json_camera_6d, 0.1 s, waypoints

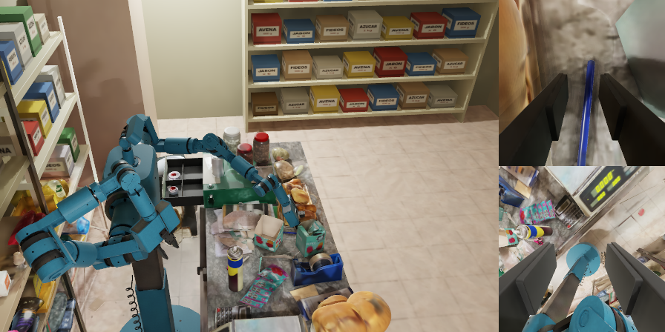R -255 268 1468, 28 76 59, -60 61 -52, 42. L 239 296 2170, 46 79 40, -1 46 -89, 27. Camera 1530, 0 -81 -58
{"right": {"position": [-0.255, 0.268, 1.468], "rotation": [0.754, 0.206, -0.623, -0.596, 0.613, -0.519], "gripper": 0.042}, "left": {"position": [0.239, 0.296, 2.170], "rotation": [0.889, -0.404, -0.215, -0.007, 0.459, -0.889], "gripper": 0.027}}

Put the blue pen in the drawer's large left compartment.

{"right": {"position": [-0.255, 0.268, 1.468], "rotation": [0.755, 0.207, -0.623, -0.596, 0.613, -0.519], "gripper": 0.043}, "left": {"position": [0.240, 0.301, 2.173], "rotation": [0.888, -0.404, -0.221, -0.010, 0.463, -0.886], "gripper": 0.026}}
